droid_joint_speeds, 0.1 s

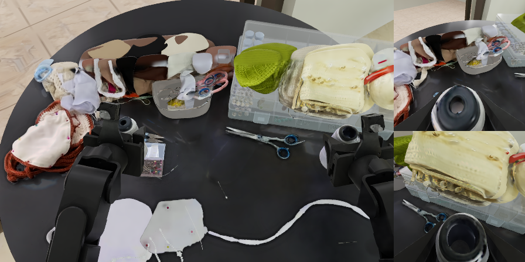R joints -2 12 -4 -104 -15 8 41, 473 -253 106, 91 11 -40, 12 -99 0, 45. L joints 14 -9 -13 96 15 -3 -42, 523 132 105, 86 -29 -43, -31 -95 2, 45. Camera 105 42 757, 53 -4 -85, -8 -100 0

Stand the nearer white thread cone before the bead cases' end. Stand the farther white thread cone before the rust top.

[0.03, 0.12, -0.21, 0.28, -0.10, -0.02, -0.26, 0.70, -0.30, -0.36, 0.34, 0.17, 0.20, -0.03, 0.14, 0.70]
